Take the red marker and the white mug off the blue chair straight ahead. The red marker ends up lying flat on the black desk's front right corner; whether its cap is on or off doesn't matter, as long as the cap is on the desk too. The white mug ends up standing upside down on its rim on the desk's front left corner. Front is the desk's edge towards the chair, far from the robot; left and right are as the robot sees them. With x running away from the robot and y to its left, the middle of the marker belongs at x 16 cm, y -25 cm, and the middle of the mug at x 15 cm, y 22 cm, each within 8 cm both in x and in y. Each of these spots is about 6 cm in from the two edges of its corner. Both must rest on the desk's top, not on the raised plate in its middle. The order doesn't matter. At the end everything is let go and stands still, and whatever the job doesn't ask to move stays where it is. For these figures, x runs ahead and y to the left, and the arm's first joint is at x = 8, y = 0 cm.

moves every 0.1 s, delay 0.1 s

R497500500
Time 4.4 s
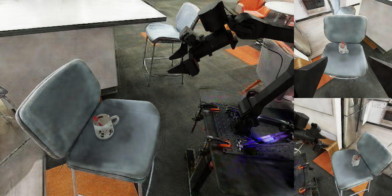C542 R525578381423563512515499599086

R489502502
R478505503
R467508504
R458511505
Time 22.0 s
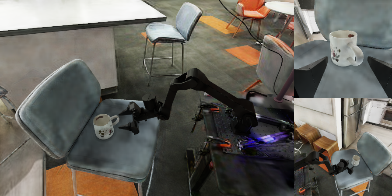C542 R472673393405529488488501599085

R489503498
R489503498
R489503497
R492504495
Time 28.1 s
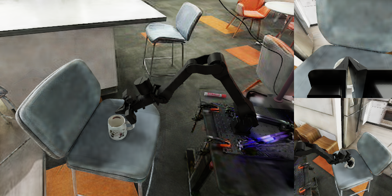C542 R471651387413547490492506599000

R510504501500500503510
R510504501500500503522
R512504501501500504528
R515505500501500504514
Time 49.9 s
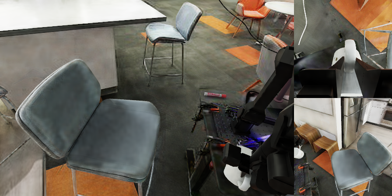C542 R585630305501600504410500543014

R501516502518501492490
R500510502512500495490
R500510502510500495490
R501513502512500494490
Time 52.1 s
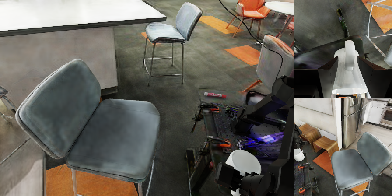C542 R584639303517591537410500543043

R497486494495500502506
R497486494495500502500
R497486493495500503500
R497488494496500502500
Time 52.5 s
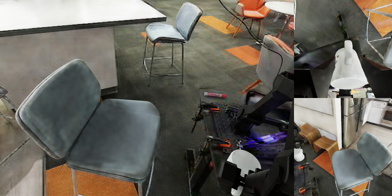C542 R583634300514594531410500543052

R497488495495500503509
R497487495494500503509
R498488496495500503500
R499495498
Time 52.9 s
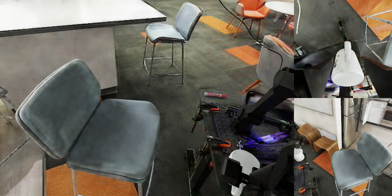C542 R582629298511596524410500543062

hold
hold
hold
hold
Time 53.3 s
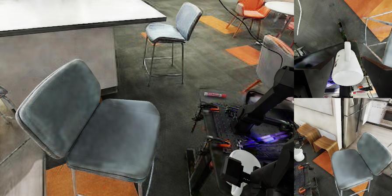C542 R582628298511597523410500543061

hold
hold
hold
hold
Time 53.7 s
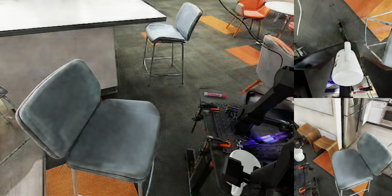C542 R582628298510597523410500543061

hold
hold
hold
hold
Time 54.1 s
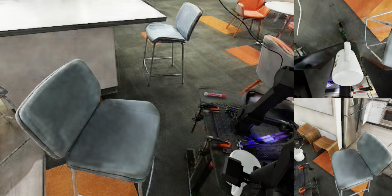C542 R582628298510597523410500543061

hold
hold
hold
hold
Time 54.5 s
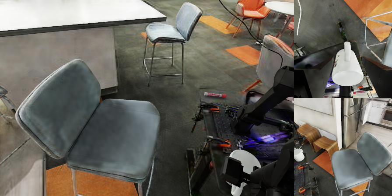C542 R582628298510597523410500543061

done
